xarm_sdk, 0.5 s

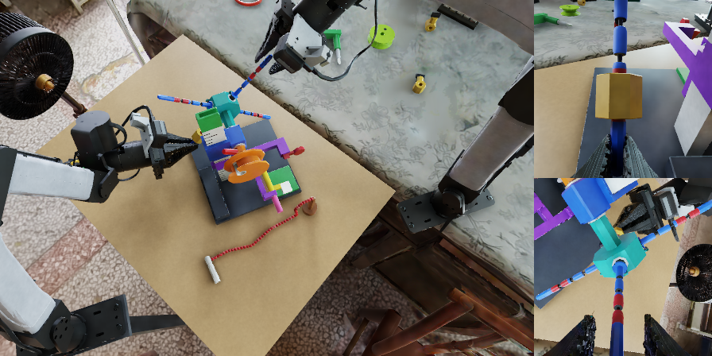R 290 -99 259, 0 71 -70, 47 62 63, 32. L 286 78 71, 0 -98 -22, -100 -1 4, 8. Camera -83 15 709, 36 -10 -93, -32 -95 -2
right.set_servo_cartesian([289.7, -99.3, 258.9, 138.0, -19.5, 159.6])
right.set_gripper_position(287)
left.set_servo_cartesian([286.2, 77.6, 71.5, 170.6, -77.3, -80.3])
left.set_gripper_position(73)

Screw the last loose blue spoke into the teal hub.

right.set_servo_cartesian([288.9, -100.1, 257.1, 138.1, -19.7, 159.7])
right.set_gripper_position(290)
left.set_servo_cartesian([286.8, 76.7, 76.4, 171.9, -78.4, -82.0])
left.set_gripper_position(47)
